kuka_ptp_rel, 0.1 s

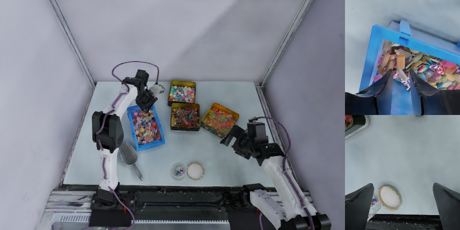R joints 7 50 40 -42 -7 38, 222 -239 135, 59 19 -79, -34 -83 -45, 84. L joints -15 124 114 -62 9 35, 450 179 116, 25 -25 -94, -77 -64 -4, 22. Camera -159 30 951, 56 0 -83, 0 -100 0

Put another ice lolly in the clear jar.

L: PTP_REL {A1 0.11, A2 0.07, A3 -1.22, A4 1.26, A5 0.03, A6 0.11}
L: GRIP(21.5)
